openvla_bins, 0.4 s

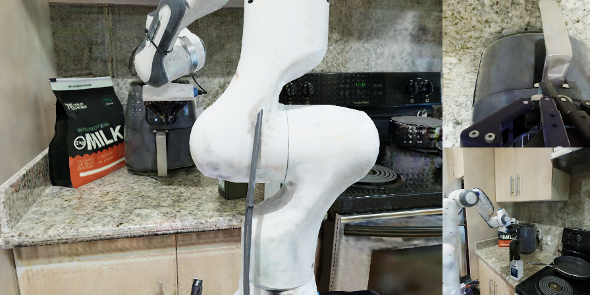R -173 -85 1090, -8 72 68, -99 3 -14, 1. Camera 398, 0 -97 -25

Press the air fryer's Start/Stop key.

126 126 136 128 128 128 0
